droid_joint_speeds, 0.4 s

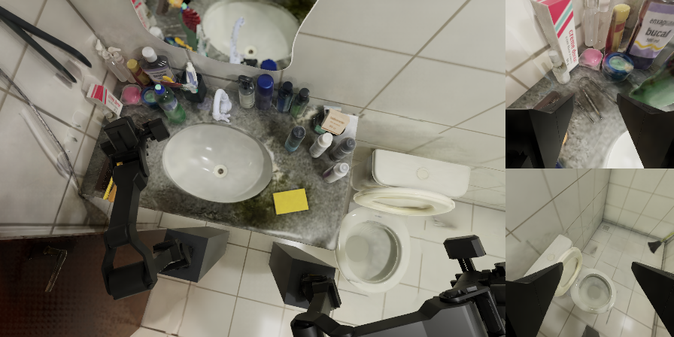R joints -63 68 74 -47 0 -1, 158 -513 280, 35 -67 -66, -88 -47 1, 86. L joints 29 85 47 -2 -5 -5, 350 423 112, 62 45 -65, 59 -81 1, 53. Camera 148 9 927, 19 4 -98, 22 -98 0

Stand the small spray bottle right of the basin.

[0.00, 0.00, 0.00, 0.00, 0.00, 0.00, 0.00, 0.31, 0.65, 0.53, -0.03, -0.04, -0.08, 0.38]
